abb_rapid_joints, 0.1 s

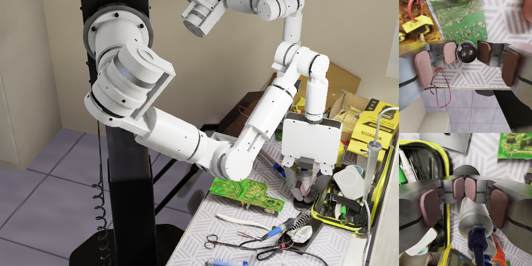R joints 142 -97 56 78 27 -123 -20, 503 -276 28, 0 0 -100, -87 49 0, 16. L joints -139 -108 147 -67 -33 107 -36, 525 78 44, 0 0 -100, -48 -88 0, 31. Torso joints 362. Base. Camera 2 -1627 1310, 11 80 -60, 99 -14 0
T_ROB_R: MoveAbsJ [142.2,-96.7,56.0,77.7,26.8,-123.2,-20.3], vmax, fine, tool0;
T_ROB_R: g_MoveTo 16.2;
T_ROB_L: MoveAbsJ [-138.6,-108.1,146.5,-66.8,-32.9,106.7,-36.0], vmax, fine, tool0;
T_ROB_L: g_MoveTo 30.7;
Set_torso [361.9];
Set_base [0.0,0.0,0.0];

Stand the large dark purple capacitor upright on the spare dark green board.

T_ROB_R: MoveAbsJ [141.8,-96.6,55.8,77.5,26.8,-122.4,-20.5], vmax, fine, tool0;
T_ROB_R: g_MoveTo 16.0;
T_ROB_L: MoveAbsJ [-142.0,-110.1,147.2,-57.9,-34.8,101.5,-33.4], vmax, fine, tool0;
T_ROB_L: g_MoveTo 29.7;
